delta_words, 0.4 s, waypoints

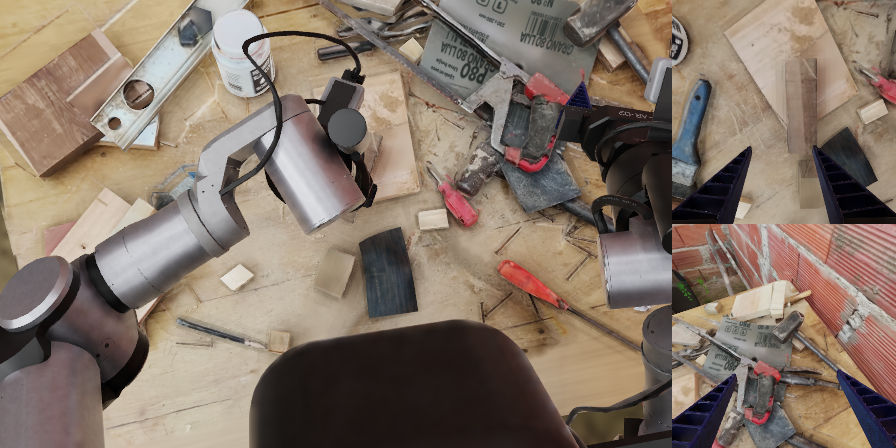R 324 870 332, 12 57 81, 99 1 -15, 103. L -9 1018 274, 10 97 24, 94 -1 -35, 63. Camera 1117, 0 98 21, 100 0 0

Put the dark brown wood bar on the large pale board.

R right 0 tipaway 0 L right 33 down 10 away 11 ccw 2 open 1
